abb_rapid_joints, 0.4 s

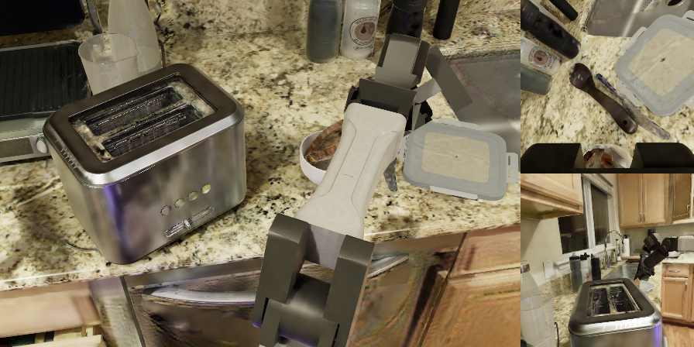R joints -32 128 129 -41 -2 43, 524 -280 123, 67 -37 -64, -74 -40 -54, 12. Camera -116 -11 711, 69 -10 -71, -15 -99 0
MoveAbsJ [-31.5,128.2,128.8,-40.5,-1.9,43.2], vmax, fine, tool0;
g_MoveTo 11.9;

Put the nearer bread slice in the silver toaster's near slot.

MoveAbsJ [-30.4,132.1,142.1,-47.9,-1.5,44.4], vmax, fine, tool0;
g_MoveTo 10.3;
